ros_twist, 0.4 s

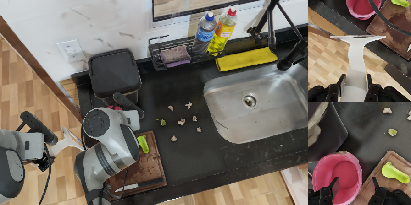R 527 92 144, 27 -14 -95, -78 -61 -13, 62. L 445 346 258, 8 -11 -99, -82 -58 0, 42. Camera 221 41 1033, 38 -10 -92, -24 -97 0

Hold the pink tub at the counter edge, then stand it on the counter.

right_twist: {linear: {x: -0.023, y: 0.026, z: -0.043}, angular: {x: 0.01, y: 0.00, z: -0.20}}
right_gripper: {position: 0.042}
left_twist: {linear: {x: 0.001, y: 0.000, z: 0.000}, angular: {x: 0.00, y: 0.00, z: 0.00}}
left_gripper: {position: 0.002}
